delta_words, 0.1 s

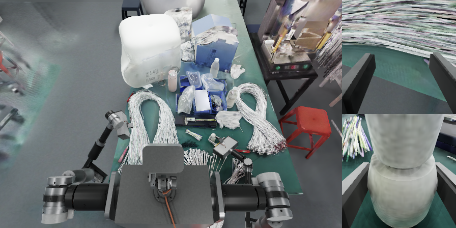R 289 1270 630, -60 35 72, 77 0 64, 43. L -271 1140 619, 14 97 21, 22 18 -96, 44. Camera 1301, 0 84 55, 100 0 0

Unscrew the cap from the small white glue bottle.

R up 15 tipaway 0 close 9 L right 0 open 1
